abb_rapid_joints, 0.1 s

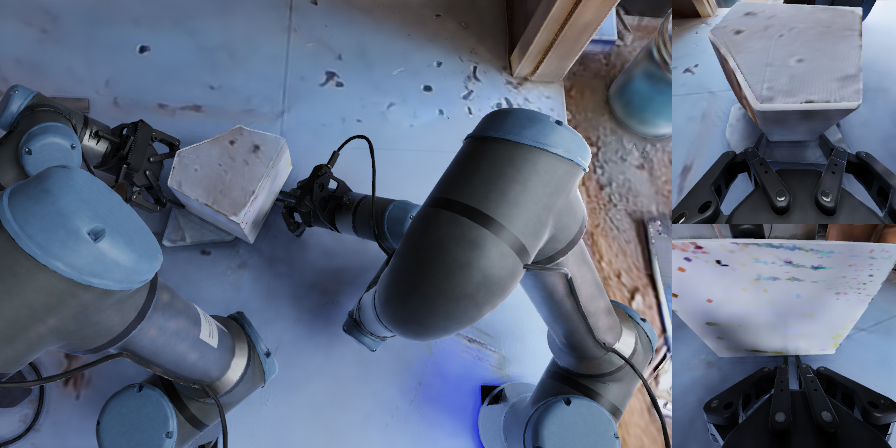R joints -33 -130 -133 49 97 -5, 406 140 28, 34 75 -57, 91 -42 -1, 12. L joints -51 -102 -120 -80 64 144, 416 318 58, -10 -65 -76, -99 14 1, 82. Camera 74 16 973, 29 2 -96, 3 -100 -1
T_ROB_R: MoveAbsJ [-32.8,-130.4,-133.5,49.0,97.1,-5.5], vmax, fine, tool0;
T_ROB_R: g_MoveTo 11.7;
T_ROB_L: MoveAbsJ [-50.8,-102.3,-120.3,-80.1,64.0,143.6], vmax, fine, tool0;
T_ROB_L: g_MoveTo 82.3;

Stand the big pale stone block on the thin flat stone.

T_ROB_R: MoveAbsJ [-32.2,-130.5,-132.7,49.2,96.8,-5.1], vmax, fine, tool0;
T_ROB_R: g_MoveTo 12.1;
T_ROB_L: MoveAbsJ [-50.2,-102.4,-120.0,-80.8,64.3,144.2], vmax, fine, tool0;
T_ROB_L: g_MoveTo 72.6;
